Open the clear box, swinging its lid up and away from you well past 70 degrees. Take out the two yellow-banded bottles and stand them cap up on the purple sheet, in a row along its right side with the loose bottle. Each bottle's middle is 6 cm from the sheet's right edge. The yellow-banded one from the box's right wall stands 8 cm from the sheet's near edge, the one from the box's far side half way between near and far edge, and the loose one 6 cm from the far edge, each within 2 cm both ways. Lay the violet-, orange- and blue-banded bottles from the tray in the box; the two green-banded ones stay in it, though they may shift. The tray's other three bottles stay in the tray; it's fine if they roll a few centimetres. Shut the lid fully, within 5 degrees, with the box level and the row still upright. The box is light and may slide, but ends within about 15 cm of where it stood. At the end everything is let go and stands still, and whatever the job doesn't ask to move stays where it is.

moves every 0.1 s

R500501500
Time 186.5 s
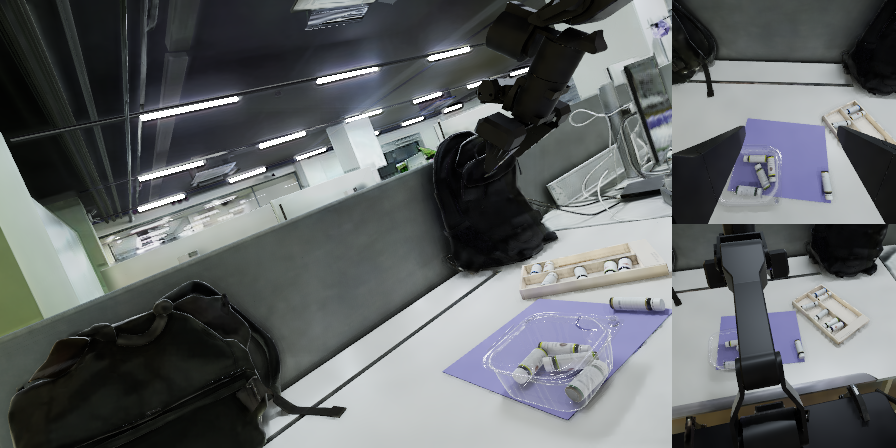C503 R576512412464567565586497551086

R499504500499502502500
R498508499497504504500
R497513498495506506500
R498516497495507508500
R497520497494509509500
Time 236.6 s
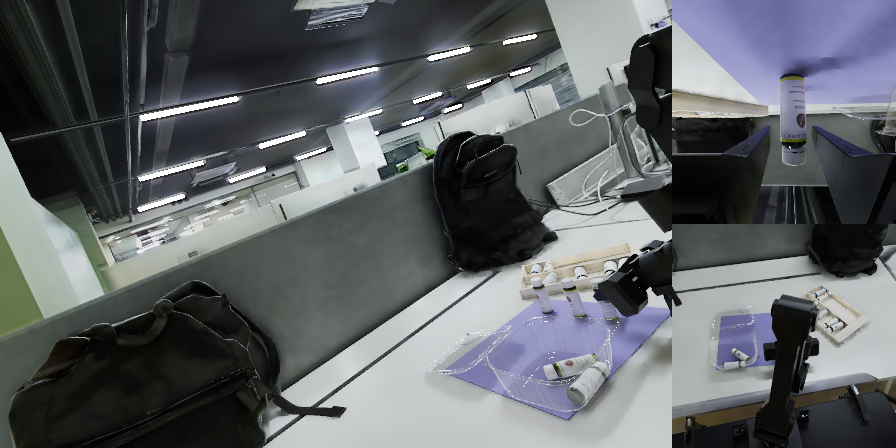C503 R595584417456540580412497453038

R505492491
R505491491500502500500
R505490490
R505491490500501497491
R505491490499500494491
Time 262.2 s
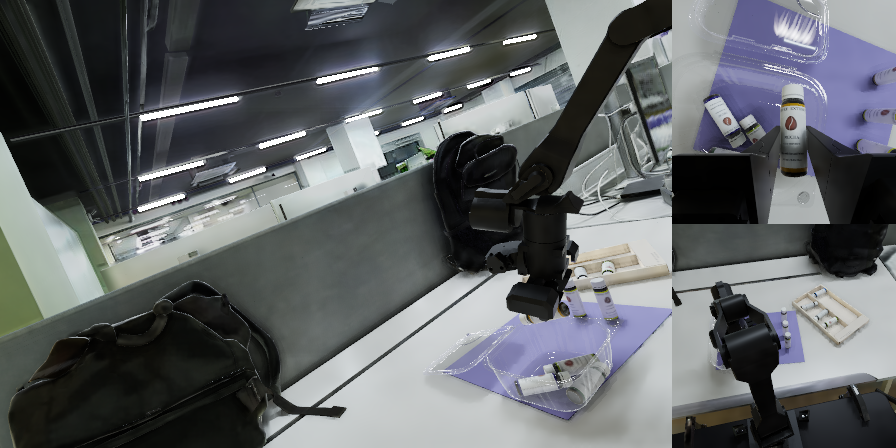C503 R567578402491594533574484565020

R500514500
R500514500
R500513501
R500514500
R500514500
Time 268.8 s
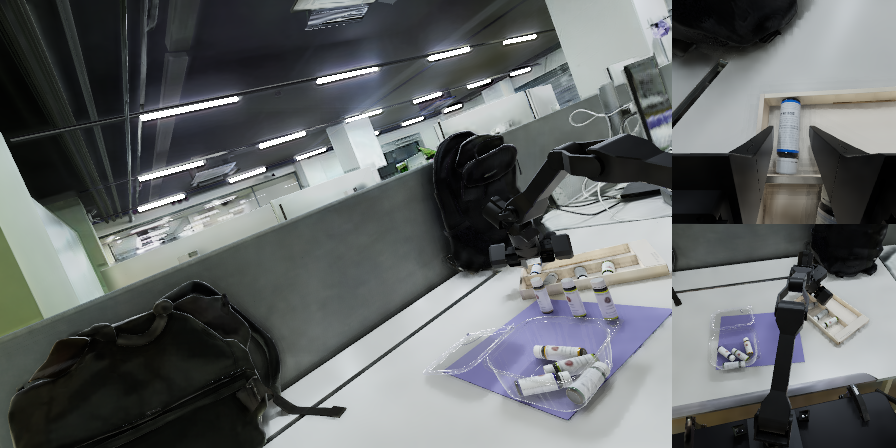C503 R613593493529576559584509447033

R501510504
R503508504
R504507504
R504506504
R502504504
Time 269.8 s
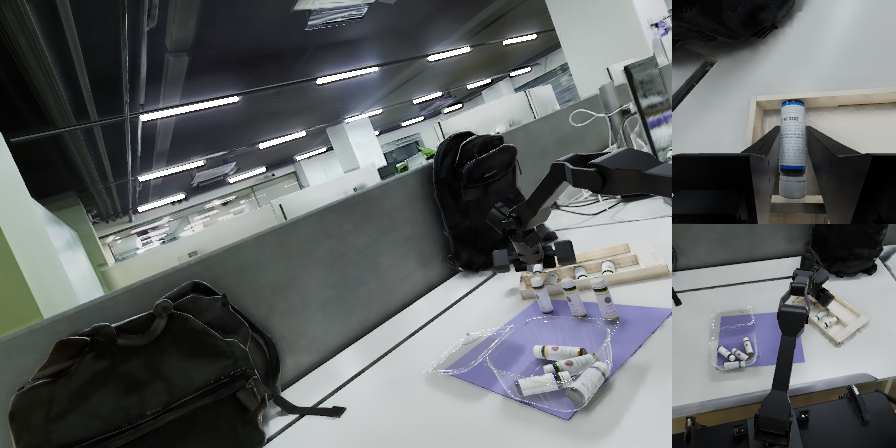C503 R615597496529575559584509447020

R500500500500500500495
R500500500500500500495
R500496500500500500505
R500493500
R500489500
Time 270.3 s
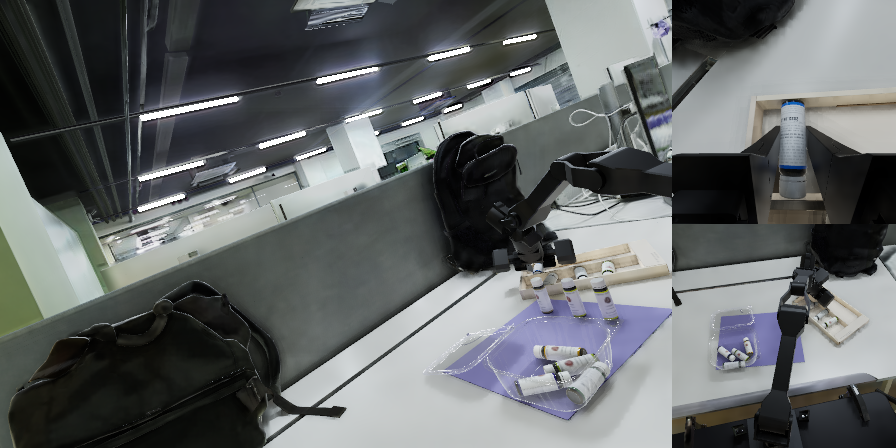C503 R615596495529576558584509447020

R500485500501499499500
R500485500499495495500
R499486499497491492500
R500487500496491492500
R500489500497492493500
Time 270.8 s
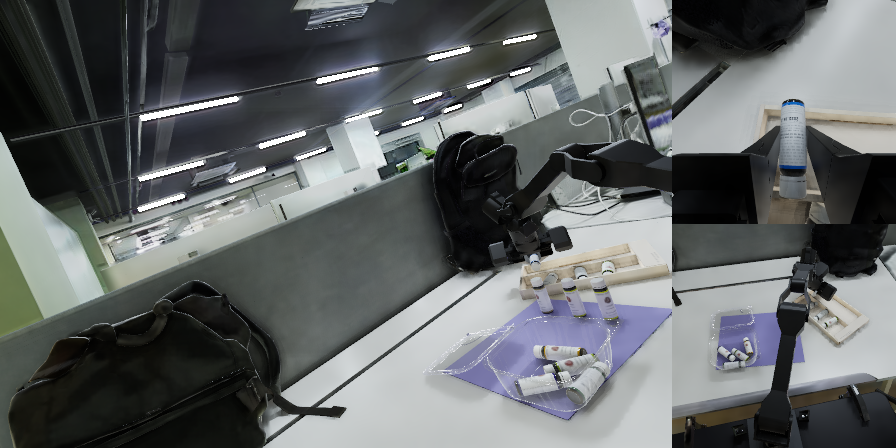C503 R615589496530575559590499456020

R500493500499495496500
R500498500
hold
hold
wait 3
R498500499499499499500
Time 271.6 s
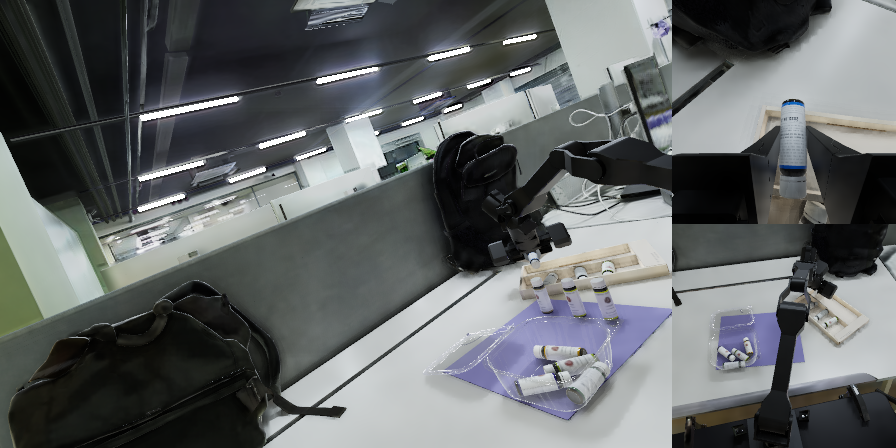C503 R615588496530575559591496459020

R489498495498495498500
R477497490495489497500
R465495484493483495500
R457494478491478494500
R451493470490474492500
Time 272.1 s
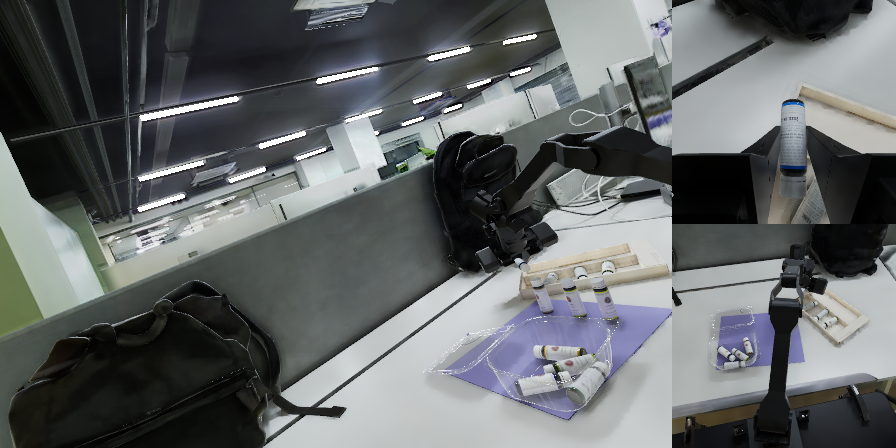C503 R601585489520579557598487484020

R446492462489470492500
R443491454489466491500
R442492446489463490500
R444492440490461490500
R447492434490459491500
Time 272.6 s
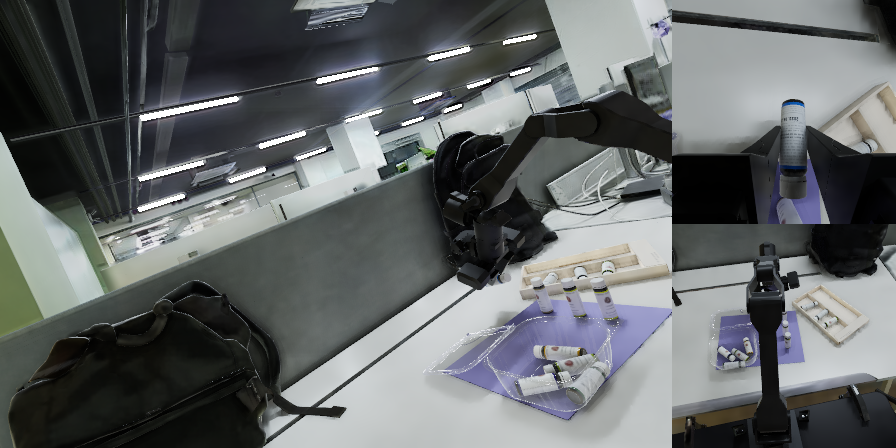C503 R572580466499588548585475547020

R452492428491459491500
R460494425492459492500
R466495424493459493500
R473496425493461494500
R480496427494463495500
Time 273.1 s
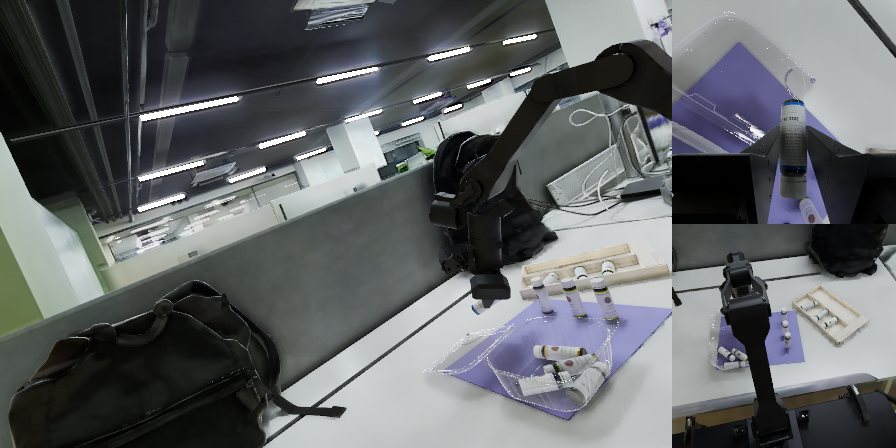C503 R552576431483594528531478593020

R486498431495466496500
R491499438496470498500
R495499447497474498500
R498500457497479499500
R499500469498484499500
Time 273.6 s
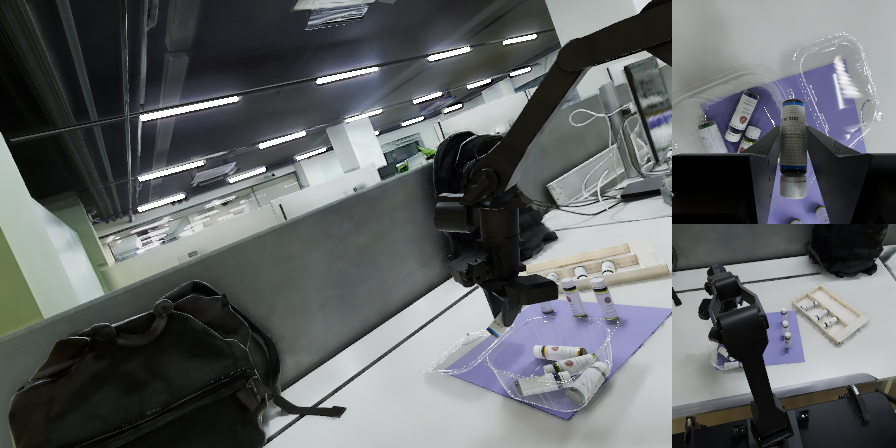C503 R547575404476596513486484598020

R500500482499491500500
R500500492500496500500
R501500497
hold
hold
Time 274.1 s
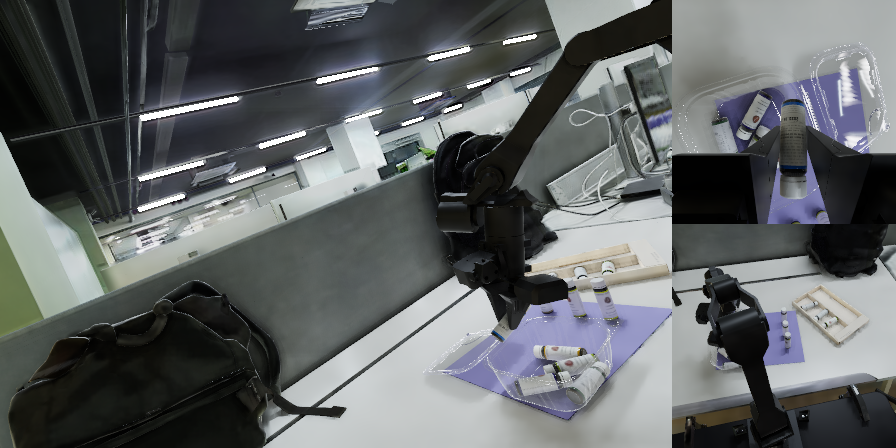C503 R546575401475596511480484597020

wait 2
R500504500
R500507500
R500511500
R500513500
R500514500
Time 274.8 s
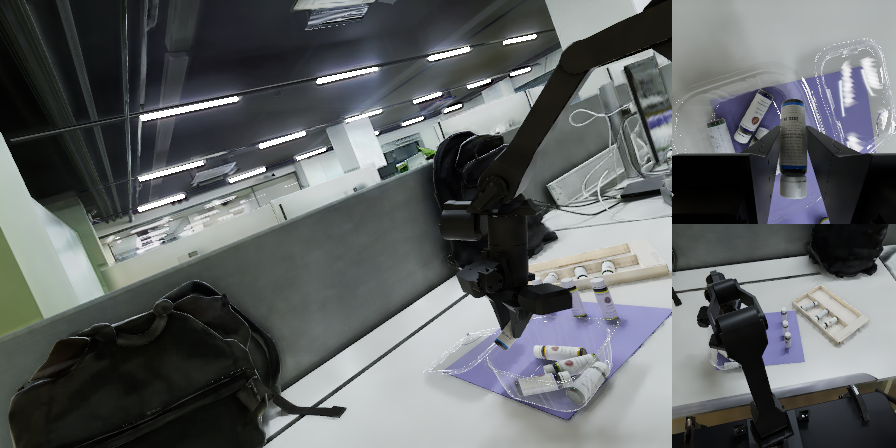C503 R546579401475596511480484597020

R500514500
R500514500
R500514499
R500514500
R500514500
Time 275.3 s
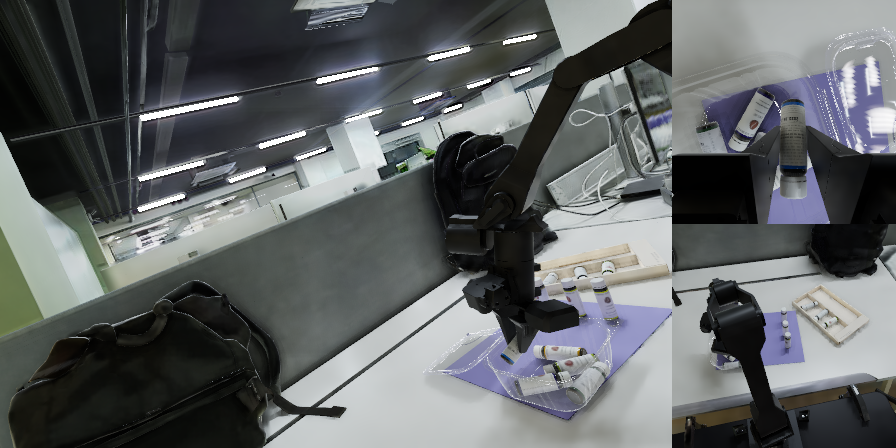C503 R546586401475596511480484597020

R500513500
R499512500
R500511499
R500510500
R500507500
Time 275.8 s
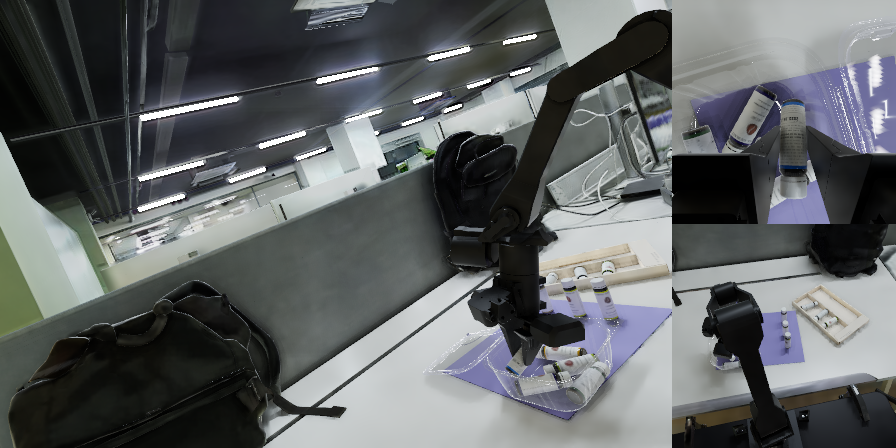C503 R546591401475596511480484597020

R500505500
R500503500500500500514
R500501500500500500513
R500501500500500500508
hold
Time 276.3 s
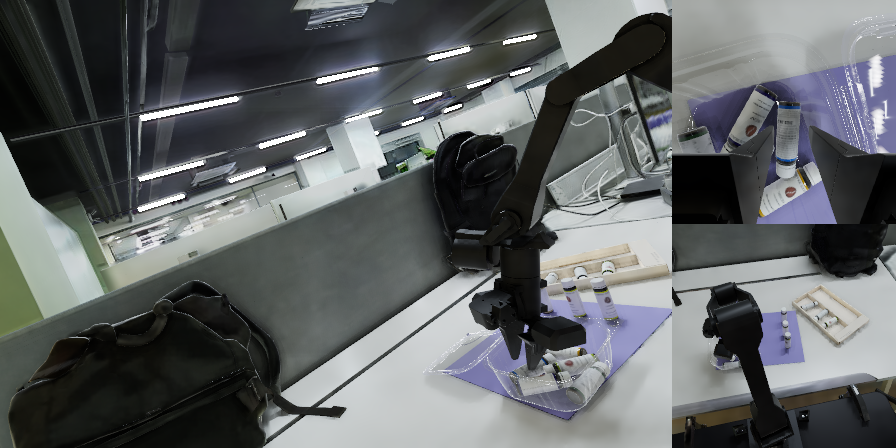C503 R546592401475596511480484597033

hold
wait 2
R500497500
R500493500
R500488500
R500487500
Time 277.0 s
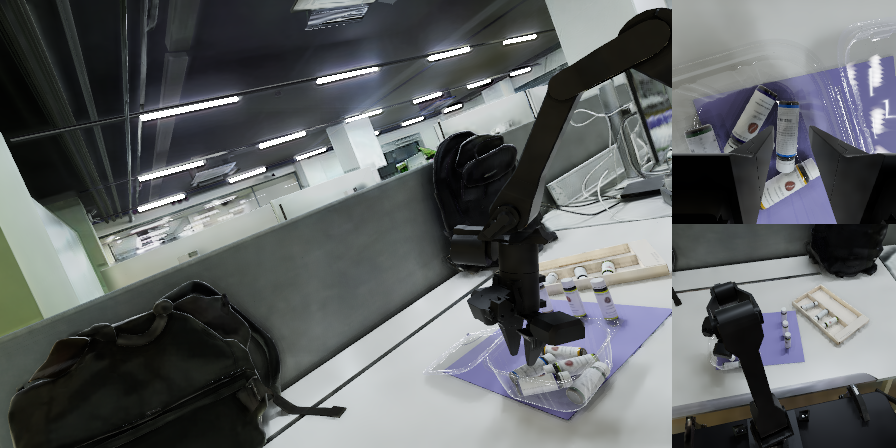C503 R547589401475596511480484597033

R499486501
R499486500
R500486500
R500485500
R500485501500501500500
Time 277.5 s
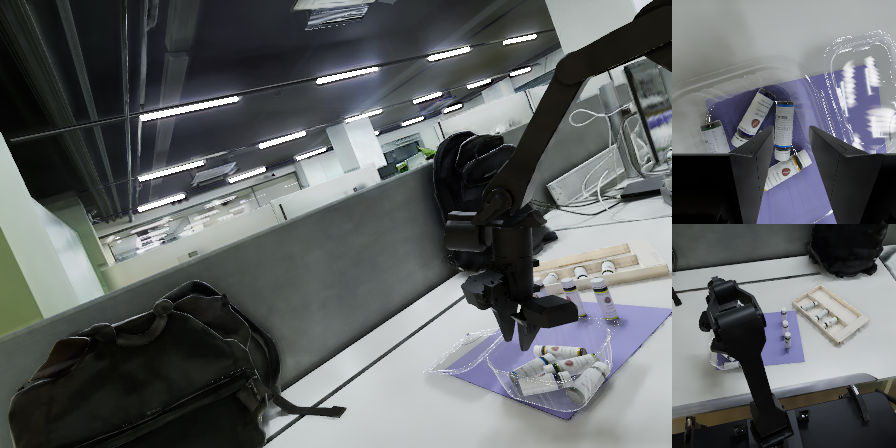C503 R546583401476596511480484597033

R500486500499502500500
R500486500498508501540
R500486500496513502540
R499485500495515502539
R499485500496515502517
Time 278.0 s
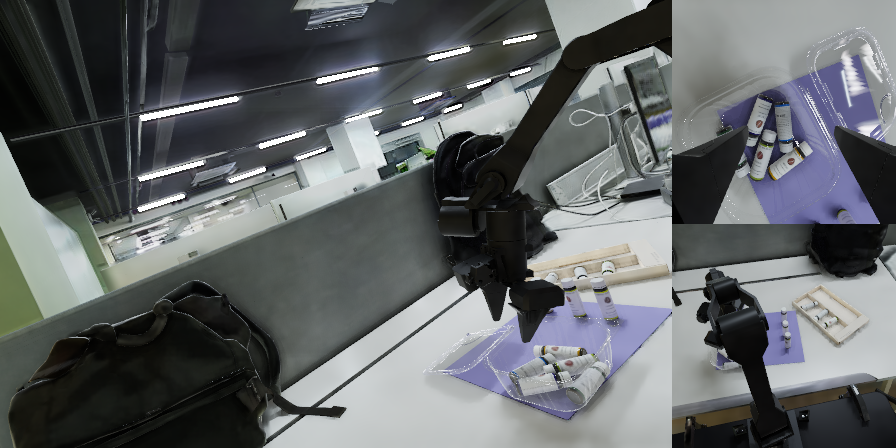C503 R547576401476597510498489599083

R500488500496513501505
R500490501497511501500
R500494500498506501500
R500498500
hold
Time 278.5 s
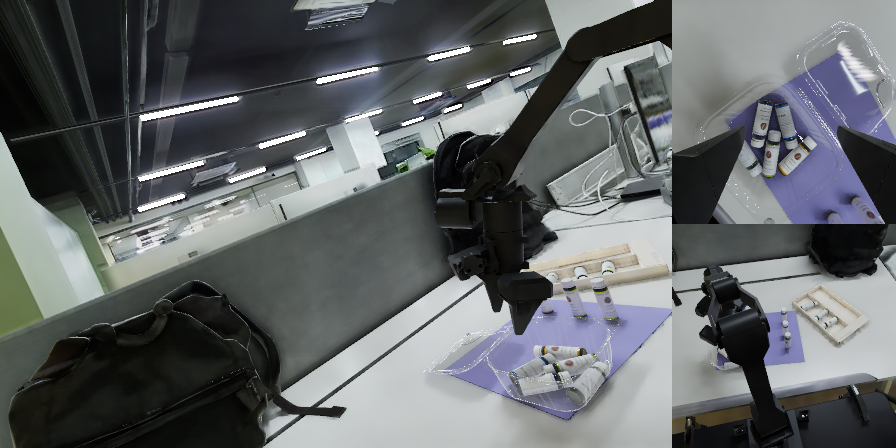C503 R548573401476597509511493599086

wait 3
R499500502500502500500
R499501510496509502500
R498503520492517504500
R498505529488525505500
R499508535486530506500
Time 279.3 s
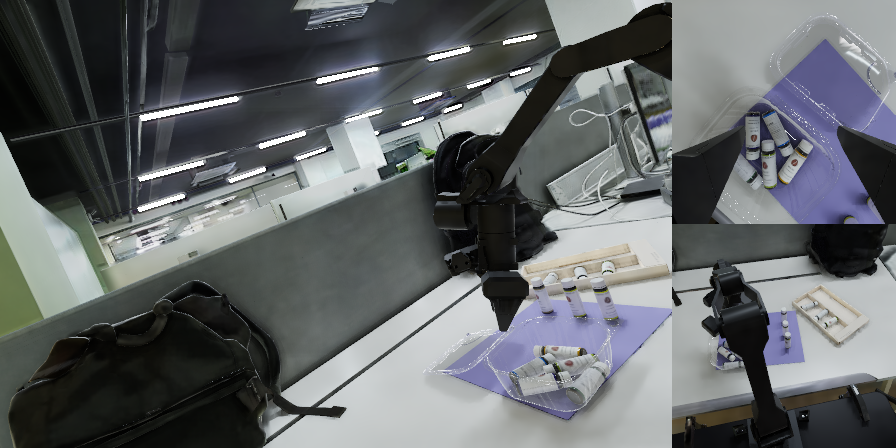C503 R548575409473596505536506593086

R501509540484533507500
R504511543483535508500
R507512543482535508500
R510512539483532507500
R510510533485527506500
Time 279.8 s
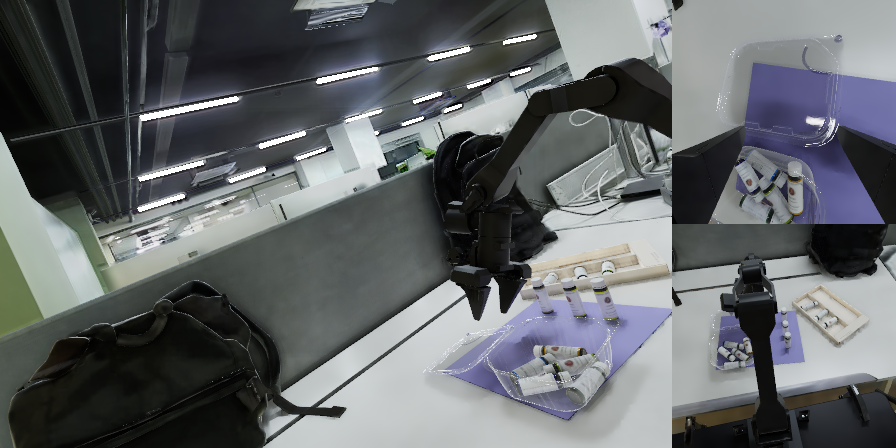C503 R552582427462592496578534552086

R509509525489521505500
R505505515493513503500
R502502506497505501500
hold
hold
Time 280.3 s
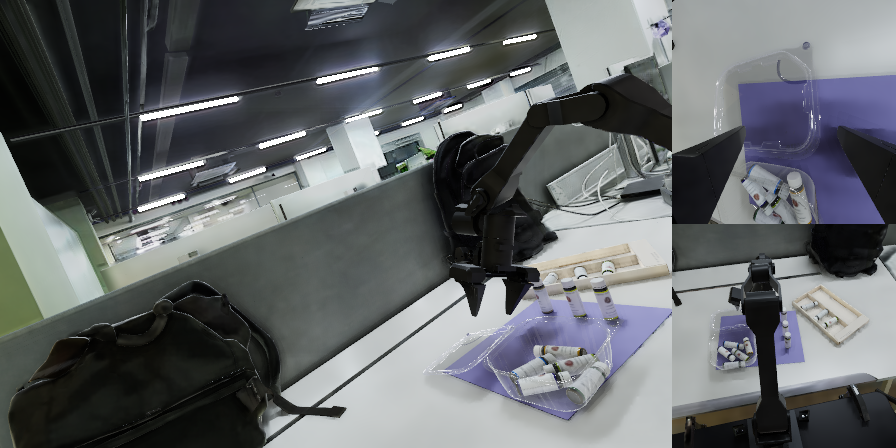C503 R554585431458591495584541536086

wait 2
R498503500
R496506500
R495510499500499500500
R495512499
R494512499500499500500
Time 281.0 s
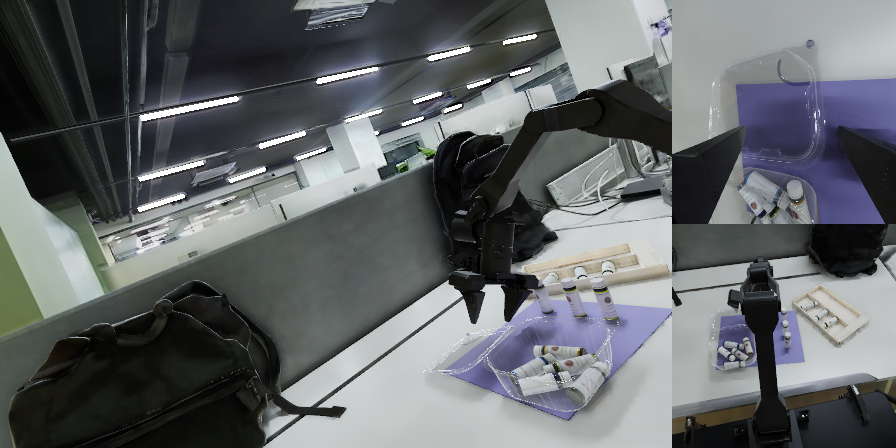C503 R552588431458591495583541538086

R494512499500499500500
R494512499500498500500
R494511499
R494507498
R494503497
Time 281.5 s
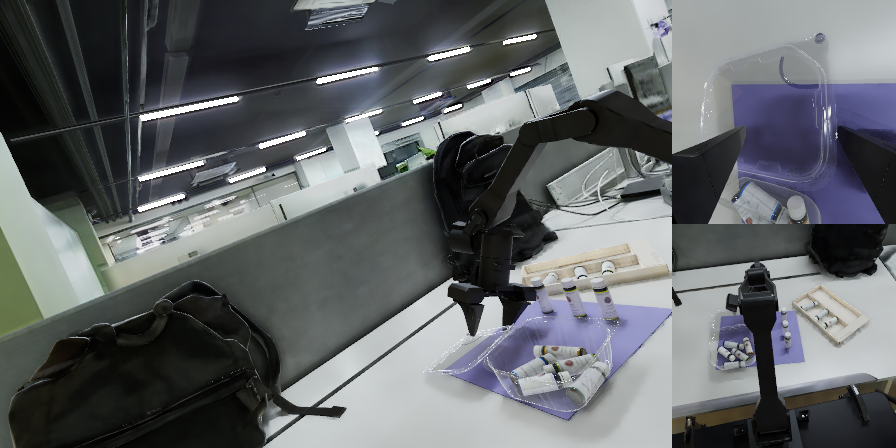C503 R549593431458591494582541539086

R495502497
R495501497
R498499499501498500500
R499496499502497501500
R499491500506495502500
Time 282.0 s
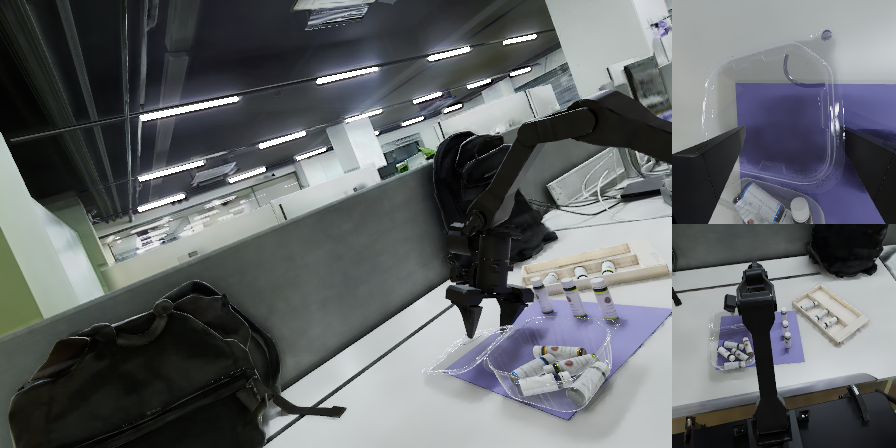C503 R548593430458590495581541542086

R499488498508493502500
R499487498510493503500
R500486498511493504500
R501486496512493504500
R501485496512493504500
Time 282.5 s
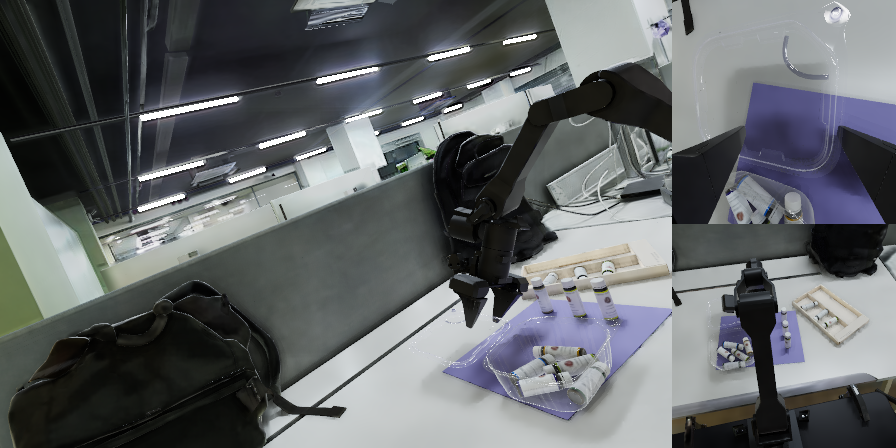C503 R547586430452588506573536558086

R502487494512494504500
R503488494513495504500
R503488493513495504500
R504488492513495504500
R505490491513495504500
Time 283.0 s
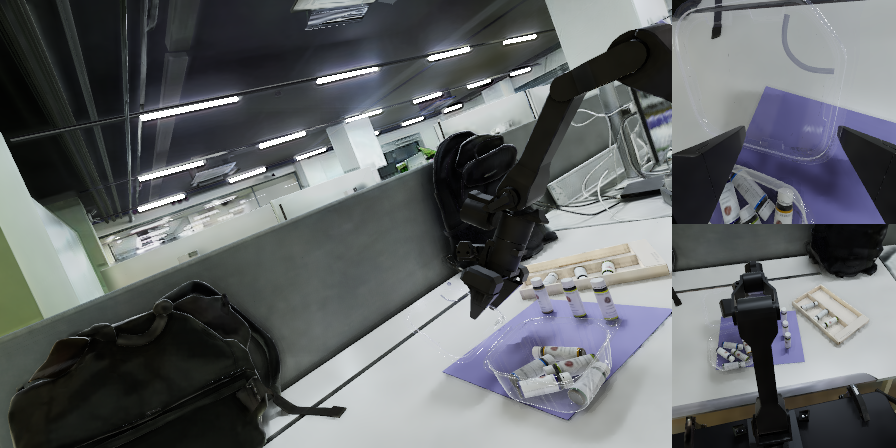C503 R548579428445581520564526572086

R506491491514496504500
R506492490514496504500
R507493489514496504500
R507494489515495504500
R507495489515496503500
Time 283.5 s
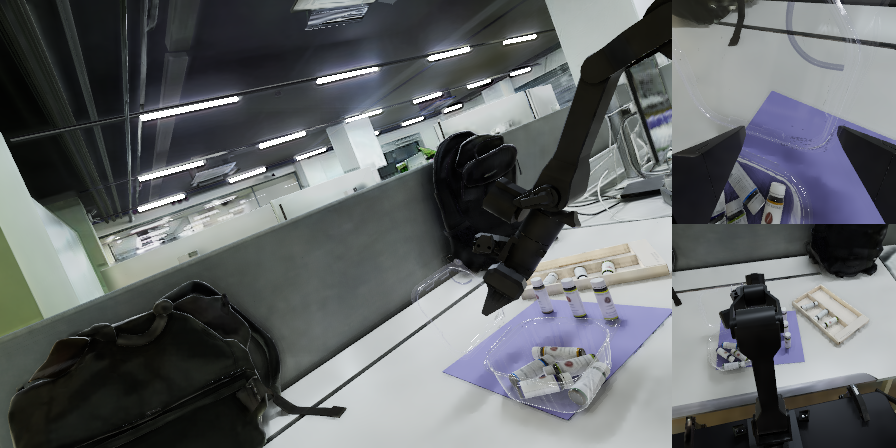C503 R551575423438570534557511581086

R507497488514496503500
R507498488514496502500
R507497491513495500500
R508496493511496498500
R507492499508496495500
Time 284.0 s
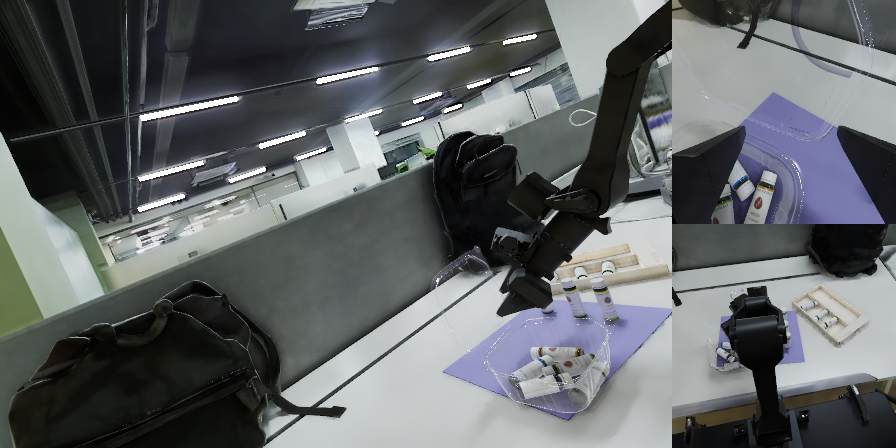C503 R554572420434562543551493586086

R507491502506497492500
R506488505505497490500
R506488506504497489500
R506487506505496488486
R506487505505494487486
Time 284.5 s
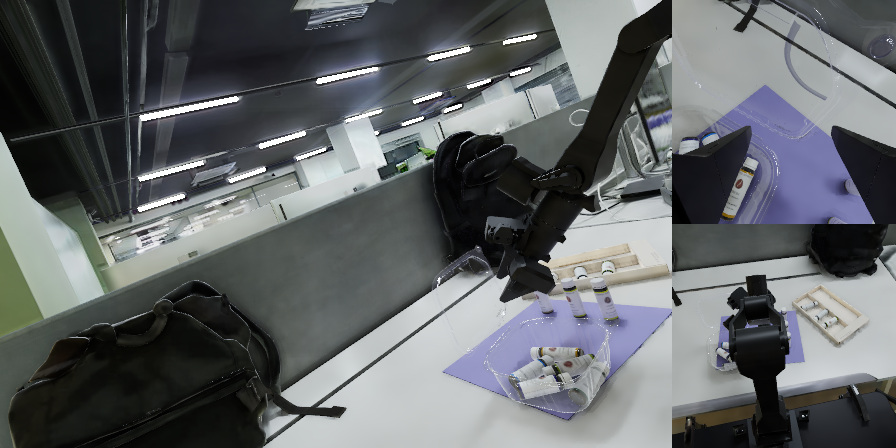C503 R557566422443569544542478588071

R507488505506493486500
R507487505506492486500
R506487504506491486500
R506487504507491485500
R506486504507491486500
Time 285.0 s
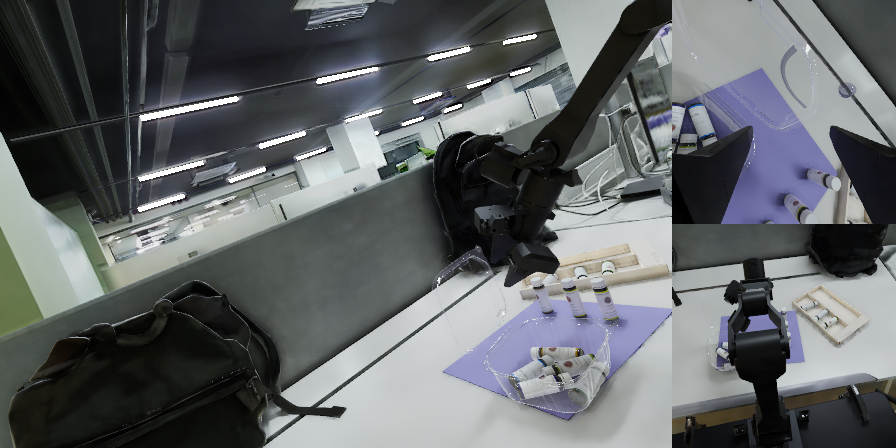C503 R560559425454577544520461590072

R506486504507491486500
R503485504507490487488
R502486503507489487488
R502486503506489487500
R502486503506489488500
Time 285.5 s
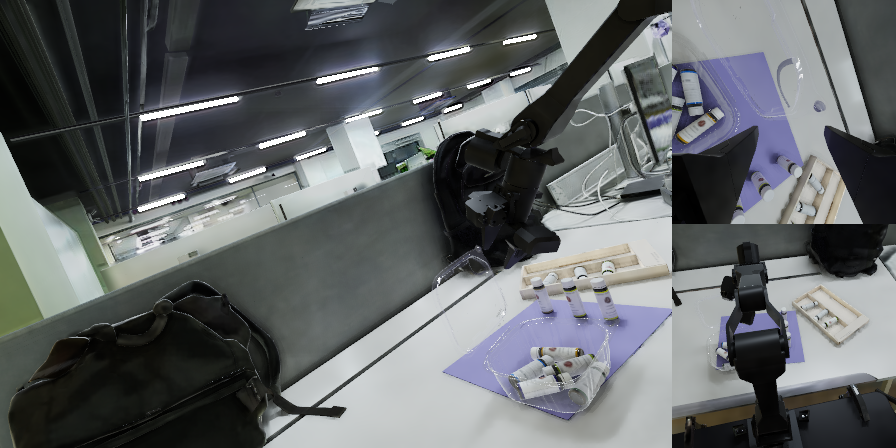C503 R561552426464581545494449586061

R502486504506489488500
R501487503506489489500
R501490502504492492500
R501493501503494494500
R500497501501497497500
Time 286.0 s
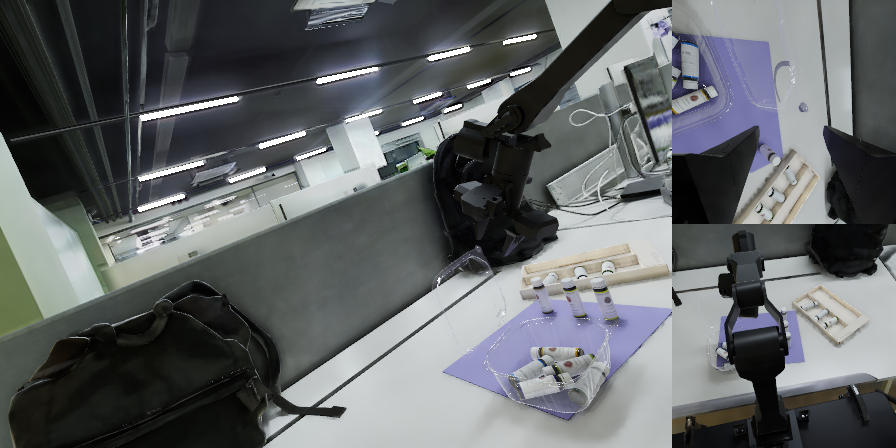C503 R561547427469583546474446580060

hold
hold
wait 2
R500500502501498499500
R499501503502496497500
R498502504504492494500
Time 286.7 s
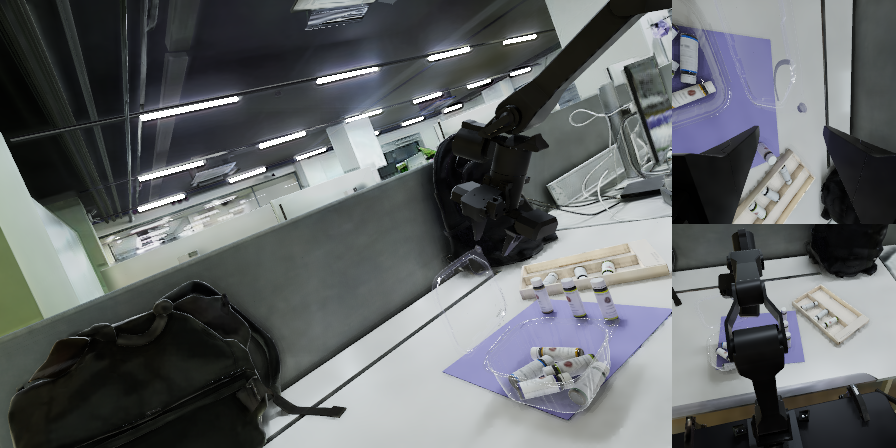C503 R560547428469583546468445577060

R498502506506489492500
R496503504506489492500
R494503501505491494500
R491501497502495496494
R490501494500497498494
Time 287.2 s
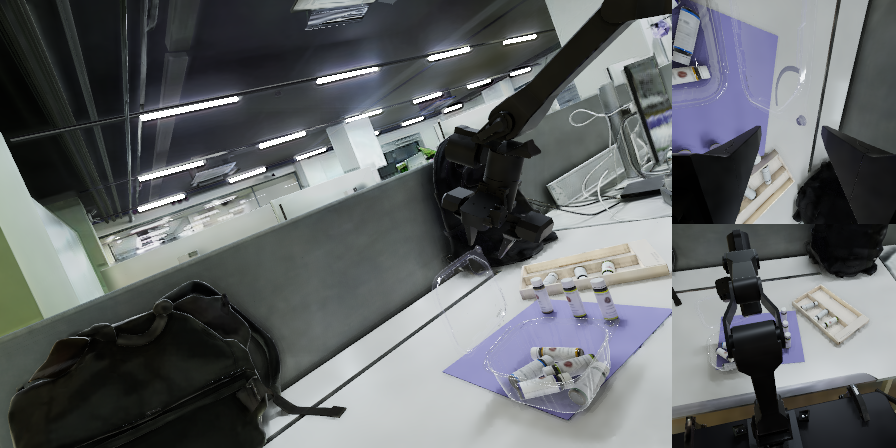C503 R556548428470583547452444567054

R490500492
R490501491
R493501490501501500490
R496501489501501500490
R500502488
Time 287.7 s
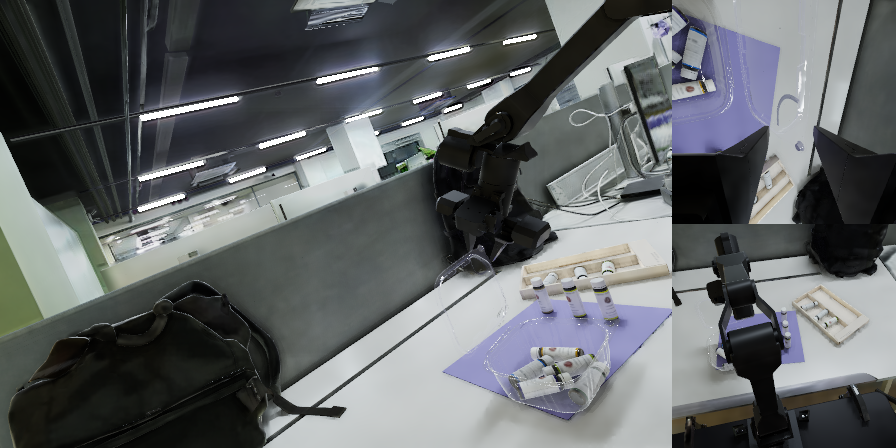C503 R553548424470583548452444567043

R504502487501500501500
R505502487
R504502486
R504502486501500501500
R505502486
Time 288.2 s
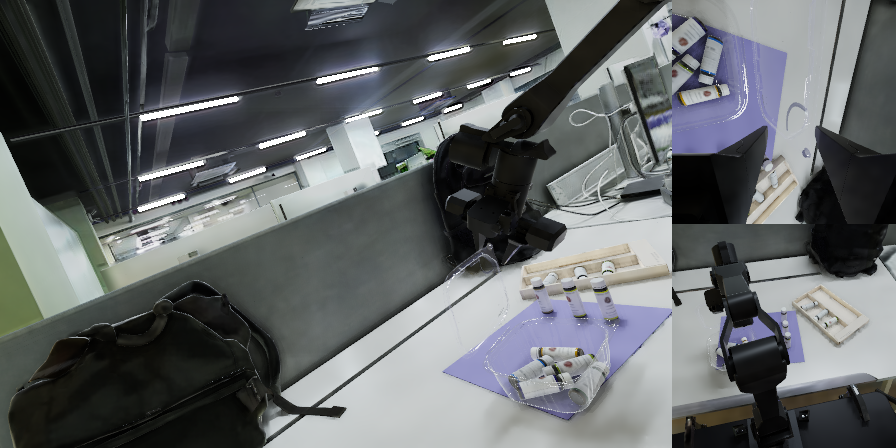C503 R555548417469581550453442566044

R505503487502500501500
R505502486
R506503487502500501500
R506504487
R507505487502500502500
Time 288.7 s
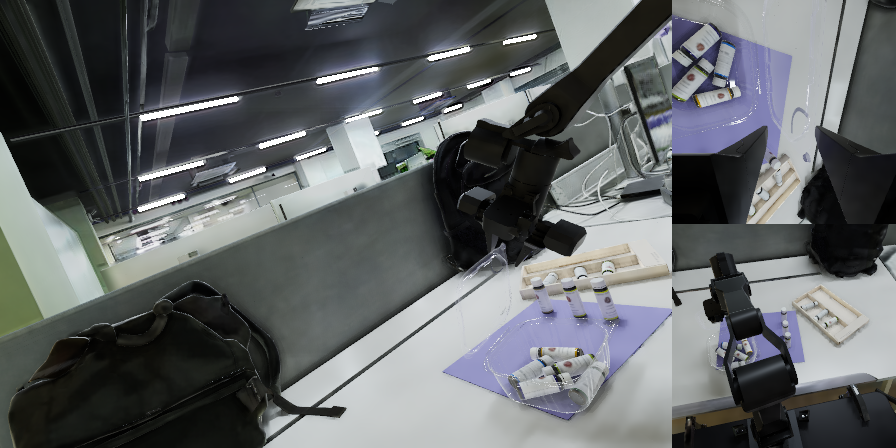C503 R558549411467579552454438564044

R507504488
R507505488502500502500
R506505488
R507506488503500501500
R507506488503500501500
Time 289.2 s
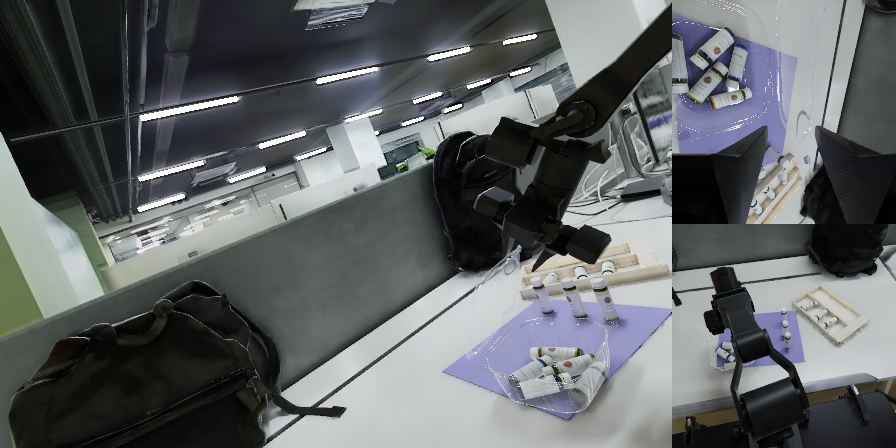C503 R561551405465576555456435561044

R507507489503500502500
R507507490502500502500
R507508491503500502500
R507508491503500502500
R507509490
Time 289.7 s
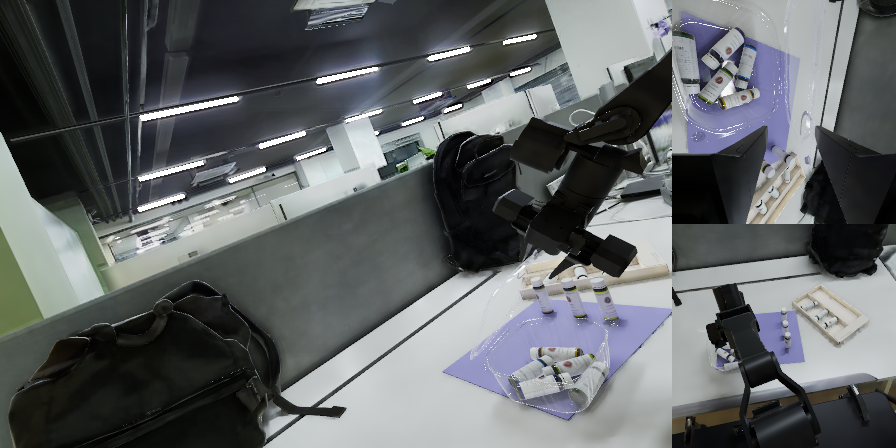C503 R564554400462572559458430558044

R507510491502500501500
R506511492
R506512492
R505510493501500501500
R505512493
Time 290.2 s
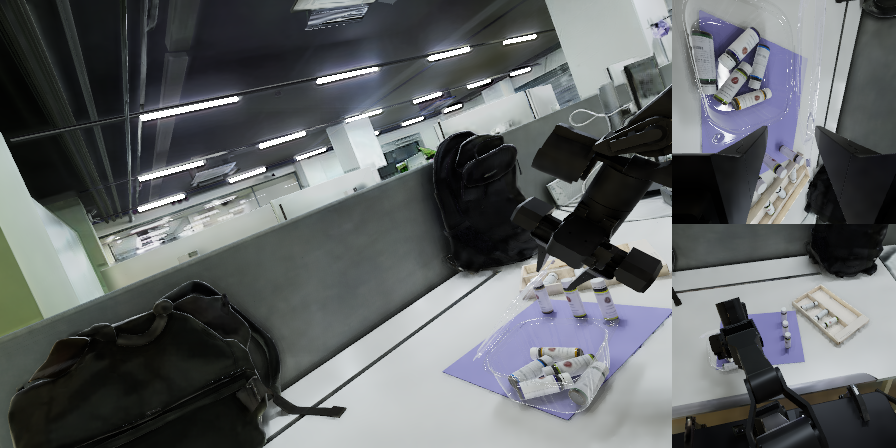C503 R567559396461570560459428557044

R505512493
R505512494
R505513494
R504514495
R503514495
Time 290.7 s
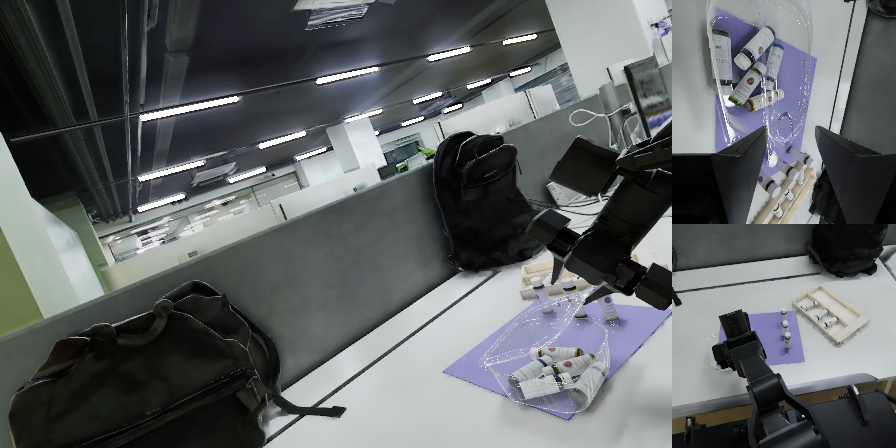C503 R569565393461569560459428556044

R503514496
R503514497
R503514497
R503513495
R504512495
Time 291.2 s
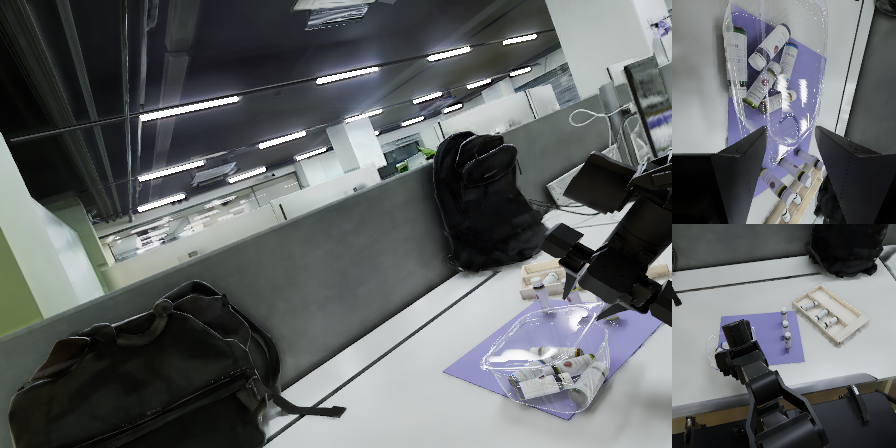C503 R570571391461569560459428556044

R506508493
R507505491
R508502490
R507500490
R506499493
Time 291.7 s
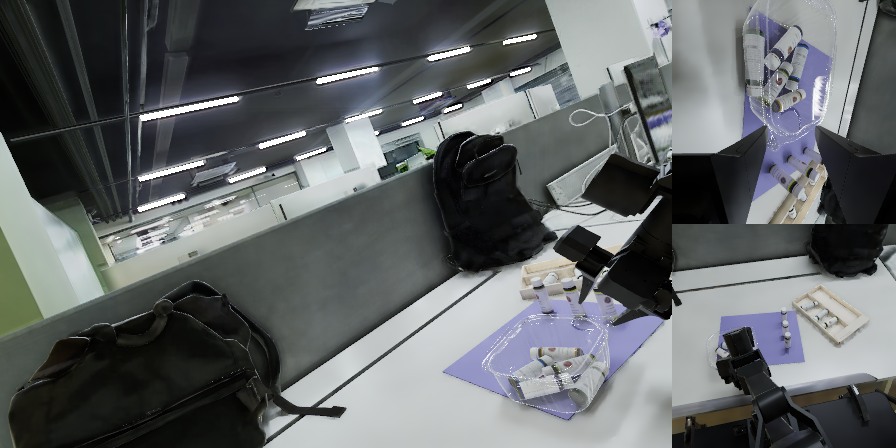C503 R573573387461569560459428556044

R505497493500500500515
R506494492500500500515
R506492492500500500507
R505489494
R504488494
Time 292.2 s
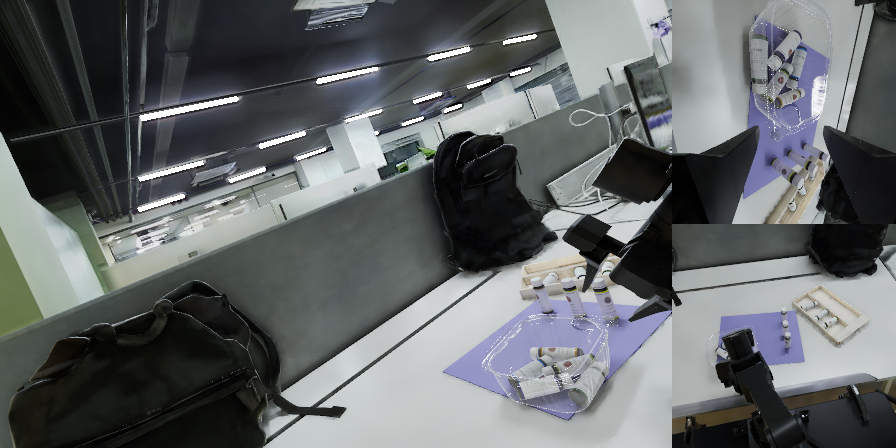C503 R576569383460569560459428556060

R505489495
R504492496
R503494497
R501497498
hold
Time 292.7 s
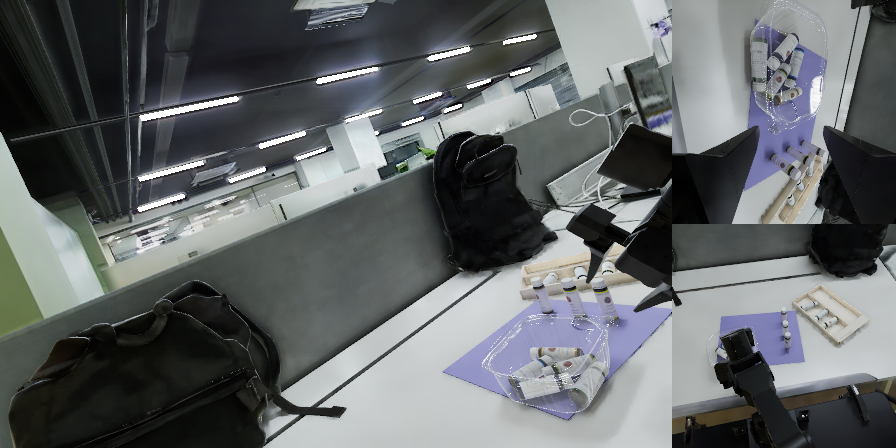C503 R577566382461569560459428556060

hold
hold
hold
hold
hold
